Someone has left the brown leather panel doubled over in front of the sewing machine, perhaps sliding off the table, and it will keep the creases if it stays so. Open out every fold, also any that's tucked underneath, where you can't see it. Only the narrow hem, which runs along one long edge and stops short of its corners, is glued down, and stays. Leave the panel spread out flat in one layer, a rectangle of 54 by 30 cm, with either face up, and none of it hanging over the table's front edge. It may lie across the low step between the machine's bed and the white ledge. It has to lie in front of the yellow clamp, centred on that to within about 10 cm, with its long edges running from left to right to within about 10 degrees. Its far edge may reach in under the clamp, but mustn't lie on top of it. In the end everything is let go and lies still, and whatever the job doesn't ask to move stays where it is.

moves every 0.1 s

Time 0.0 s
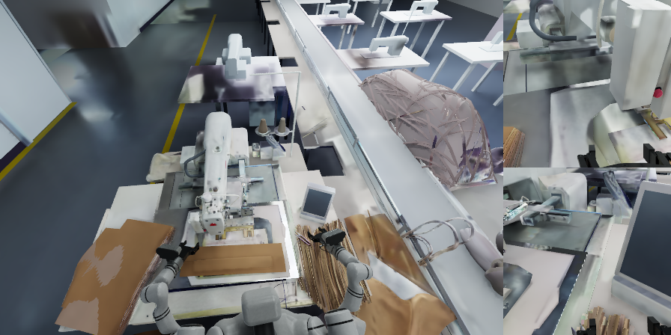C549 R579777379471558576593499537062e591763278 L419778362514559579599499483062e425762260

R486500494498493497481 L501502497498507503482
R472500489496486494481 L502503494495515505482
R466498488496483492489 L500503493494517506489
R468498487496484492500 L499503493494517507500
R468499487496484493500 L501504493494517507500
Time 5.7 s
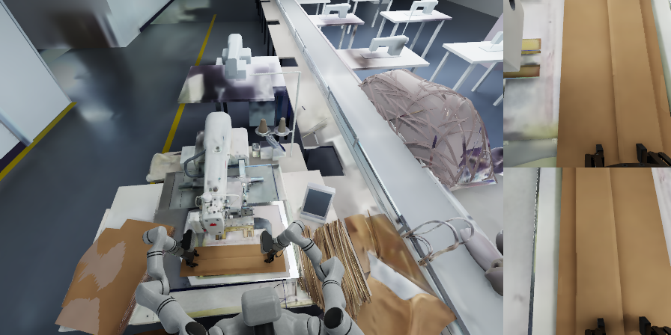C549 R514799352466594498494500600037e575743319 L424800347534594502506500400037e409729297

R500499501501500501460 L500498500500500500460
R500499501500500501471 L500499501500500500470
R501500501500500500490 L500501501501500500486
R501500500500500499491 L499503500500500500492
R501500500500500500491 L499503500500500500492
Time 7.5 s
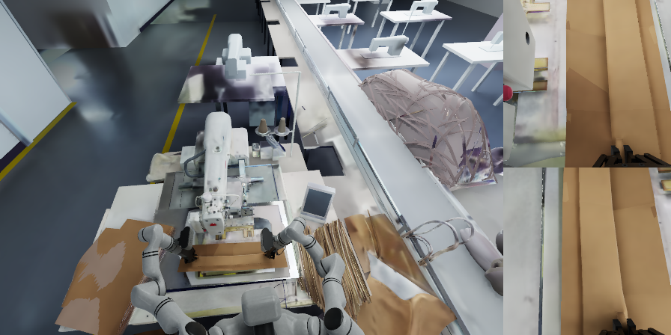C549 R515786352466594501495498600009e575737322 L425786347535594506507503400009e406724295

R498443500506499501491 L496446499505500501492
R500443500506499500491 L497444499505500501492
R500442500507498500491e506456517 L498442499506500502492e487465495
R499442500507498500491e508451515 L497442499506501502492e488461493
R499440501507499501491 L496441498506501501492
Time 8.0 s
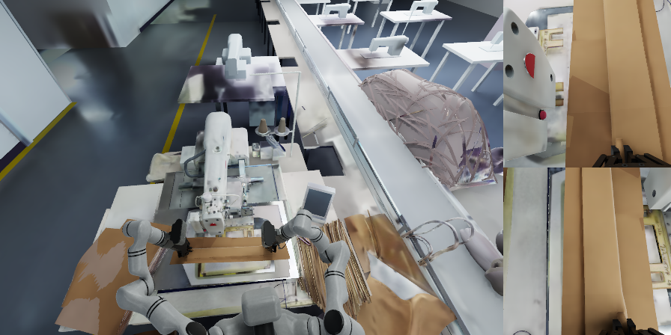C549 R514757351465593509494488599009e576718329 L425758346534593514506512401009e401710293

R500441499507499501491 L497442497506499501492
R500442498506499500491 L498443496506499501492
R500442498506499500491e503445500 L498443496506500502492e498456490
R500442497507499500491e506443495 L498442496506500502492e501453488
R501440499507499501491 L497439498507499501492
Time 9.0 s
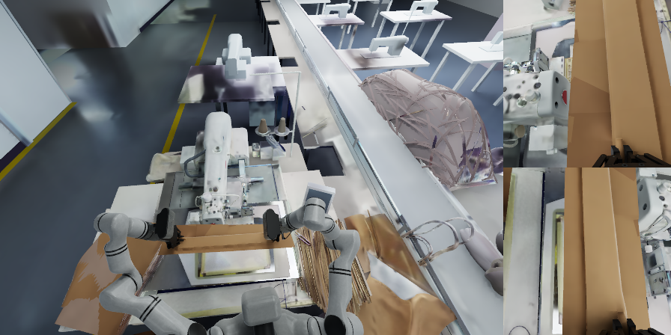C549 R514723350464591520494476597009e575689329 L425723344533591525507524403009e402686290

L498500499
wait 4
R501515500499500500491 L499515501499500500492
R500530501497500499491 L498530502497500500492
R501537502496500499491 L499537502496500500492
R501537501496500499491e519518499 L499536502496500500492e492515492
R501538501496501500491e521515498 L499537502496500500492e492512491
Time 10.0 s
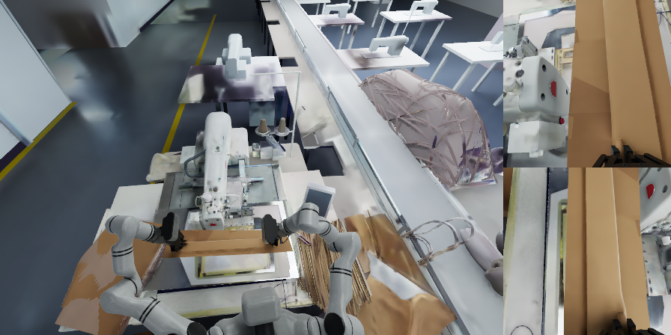C549 R514736350465592516492480598009e578697330 L425736345533592520506520402009e399693289

R501534503497501501491 L498533502497500499492
R501536502496501500491 L499535502497500499492
R501538501496501499491 L499537502496500500492
R501537501496500499491 L499537501496500500492
R501536501496500499491 L499536502496500500492e499513499
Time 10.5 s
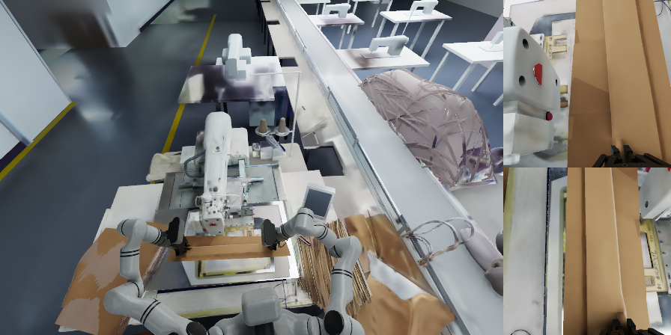C549 R514753351465593511493486599009e583709330 L424753346534593515506514401009e398702289

R501537500496501500491e506521496 L499537501496500500492e499513499
R501537500496500500491 L499534502497499500492
R501536501496500500491 L499536501497499500492
R501537501496501500491 L499537501497500500492
R501537501496501499491 L499537501496500500492
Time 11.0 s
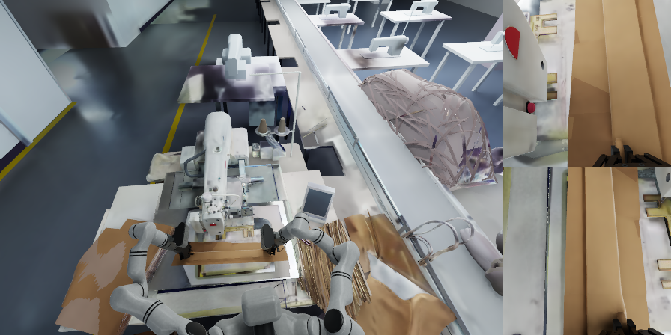C549 R514773352465594505493492599009e585720327 L424773347534594509505508400009e399710290

R501537501496501499491 L499537501496499499492
R501536501496501500491 L499536501496499500492
R501533501497501500491 L499533501497499500492
R501519500 L500519502
R501516500499500500491 L500516501499500500492
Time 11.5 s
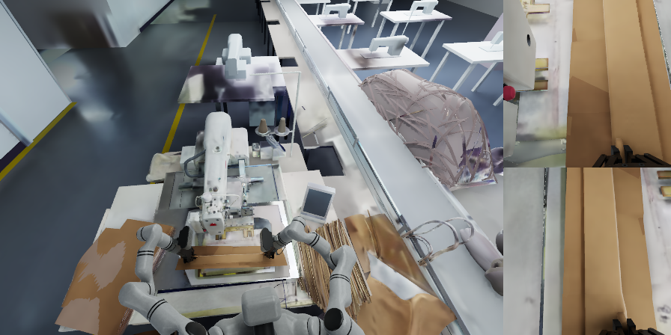C549 R514787352466594501493497600009e585728325 L424788347534594505506503400009e401716292

R501518502499500500491 L499518501
R501518501 L499518501498499500492
R500512501 L498513501
R501510501499500500491 L499510502
R501510502 L499510501
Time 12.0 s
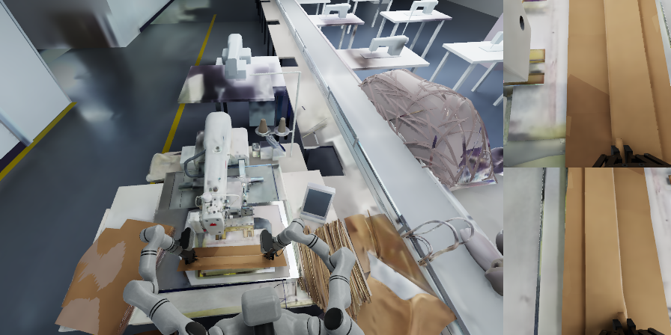C549 R514794352466594499493499600009e584731324 L424794347534594503506501400009e403719294

R500509502 L499509501
R500508501 L498509500
R500508501 L499508501
R500508501499501500491 L499508501
R500507502 L499508501
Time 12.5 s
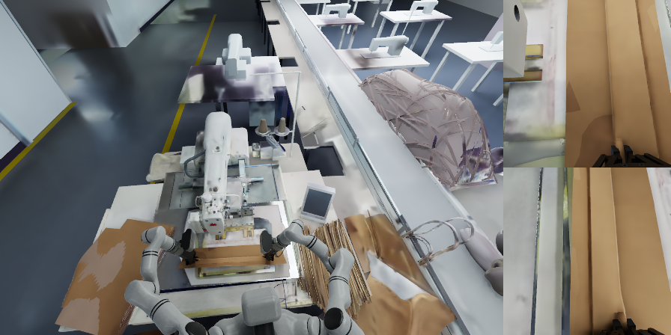C549 R514797352466594498493500600009e584733323 L424797347534594503506501400009e403721294

R500504501 L499506501499500500529
R500502501 L498504501499500500529
L501501501500500500521
R497499502 L504499502501500499505
R497499502 L503500501
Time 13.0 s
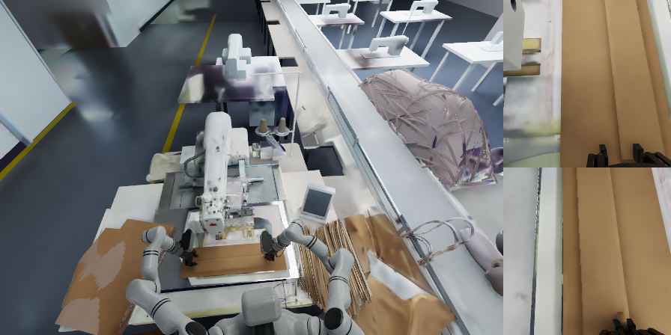C549 R515798352467594498494500600009e584733323 L423799347533594502506500400037e404721294

R497499501 L503500502
R498499501 L502500501
L502500501
hold
hold
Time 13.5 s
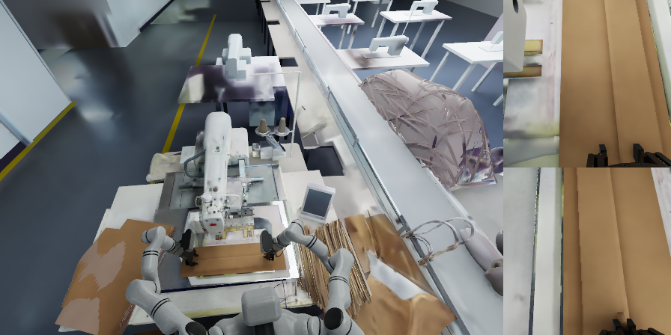C549 R514798353466594498494500600009e584733323 L424799348534594503506500400037e404721294

hold
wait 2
L500500500500500500463
L500500500500500500463
L500500500500500500477
L500500500500500500492
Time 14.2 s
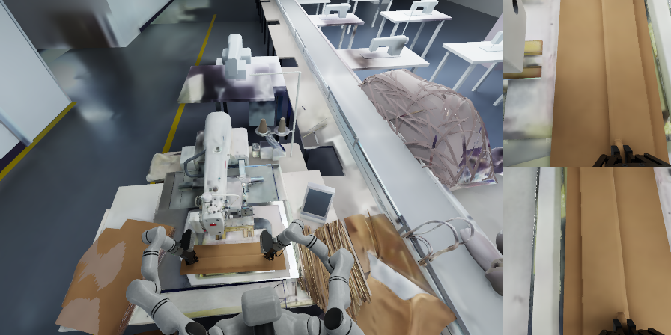C549 R514798353466594498494500600009e584733323 L424799348534594503506500400009e404721294

L500500500500500500492
L500500500500500500492
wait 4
R500488499 L500487500
R500476499502500500491 L500475499501500501492
R499464501504499501491 L499463500503500501492
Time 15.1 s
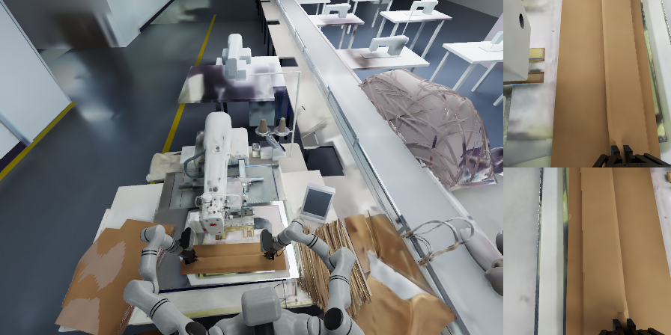C549 R515792352466594499494499600009e584730324 L424792347534594503507501400009e403718293

R499458500504499501492 L499458500504501500492
R498454501505500501491 L498455500505501501492
R498452501505499500491 L498453499505500501492
R499451501505499500491 L499452498504500501492
R498451501505499501492 L498452499504500501492
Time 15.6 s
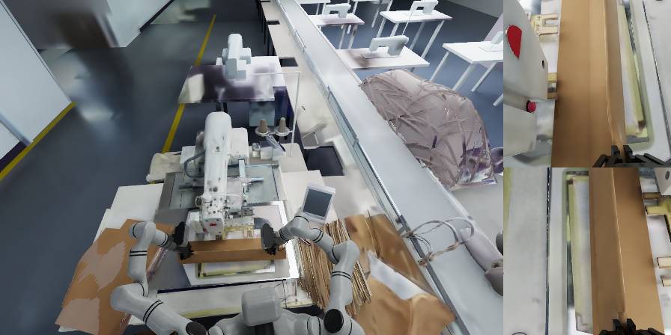C549 R515771351466594505494493600009e584719328 L424771347534594509507507401009e399709290

R499452500505499501492 L499451499505501501492
R499451499506500501492 L499452497505500501492
R499451498506500501491 L499452495504500501492
R499451497505499501491 L499452494504500501492
R499451497505499501492 L499452494505500501492
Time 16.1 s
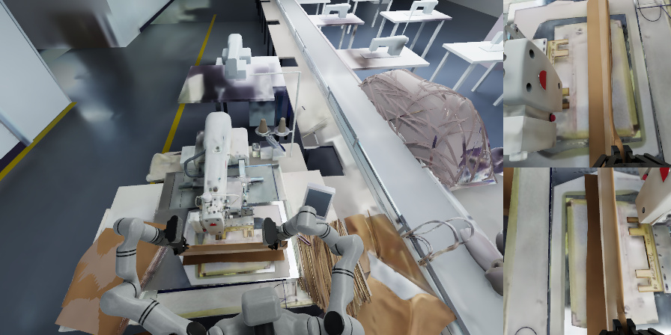C549 R515747350465593511493485599009e583704330 L425747345533593516507515401009e398697287

R499451497505500500491 L499452493505500501492
R499451496505500500492 L499452493504499501492
R500451496506499501492e500458490 L499451494504499501492e507464491
R500471498504500501492e505472492 L500470497503500500492e504476492
R500488501 L499487501
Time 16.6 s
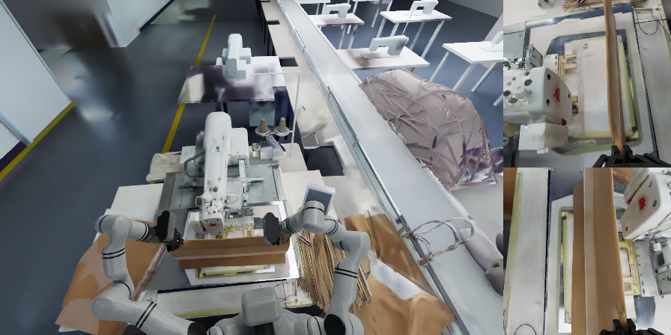C549 R515725347465592518493478597009e581686327 L425726342533592523507522403009e400683284

R499498501
hold
hold
hold
hold
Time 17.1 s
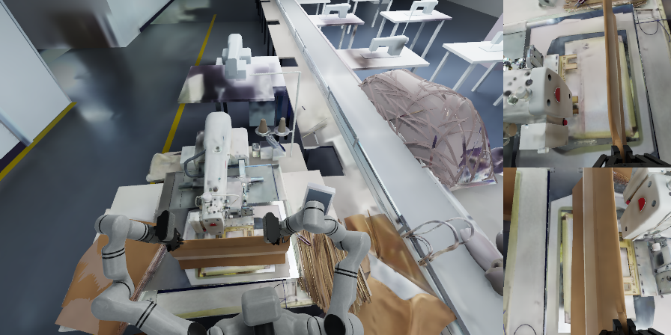C549 R515725347465592519493478597009e581686327 L425725342533592523507522403009e400683284

hold
hold
hold
hold
hold
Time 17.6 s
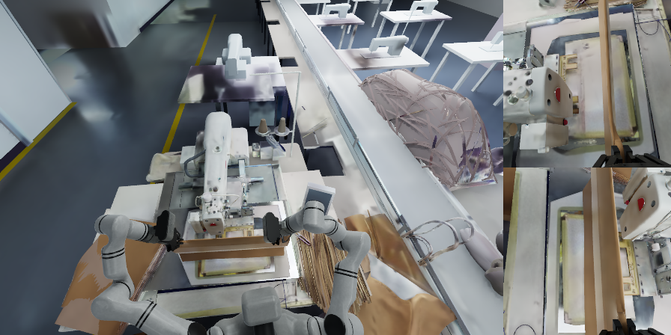C549 R515725348465592519493478597009e581686327 L425725342533592523507522403009e400683284

hold
hold
hold
hold
hold
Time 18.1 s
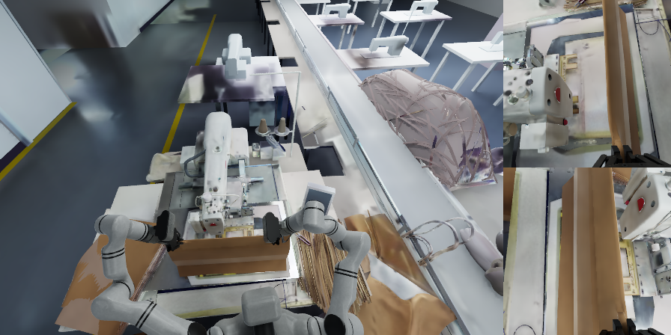C549 R515725348465592519493477597009e581686327 L425725342533592523507522403008e400683284

hold
hold
hold
hold
hold
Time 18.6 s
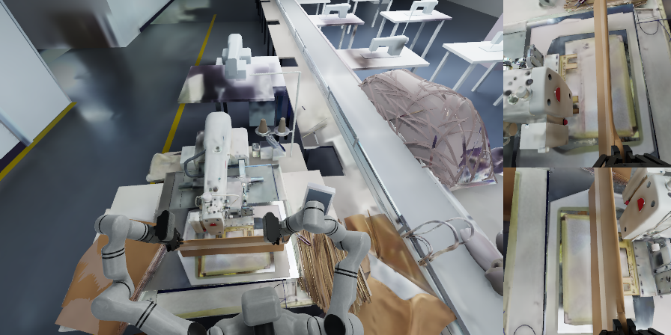C549 R515725348465592519493477597009e581686327 L425725342533592523507522403008e400683284

hold
hold
hold
hold
hold
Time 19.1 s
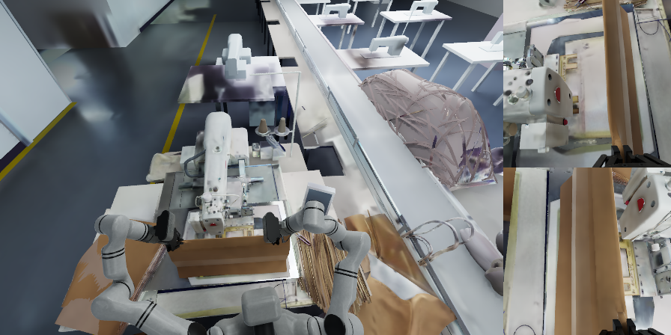C549 R515725348465592519493477597009e581686327 L425725342533592523507522403008e400683284

hold
hold
hold
hold
hold
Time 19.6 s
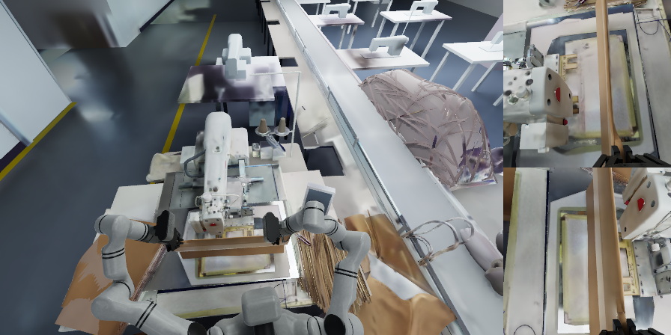C549 R515725348465592519493477597009e581686327 L425725342533592523507522403008e400682284

hold
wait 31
R501495498 L500494496
R501491496499500500492 L501488493
R503492485497499500492 L503489482498499500493
R505495474495499500492e510488492 L505493472496499500493e497488479
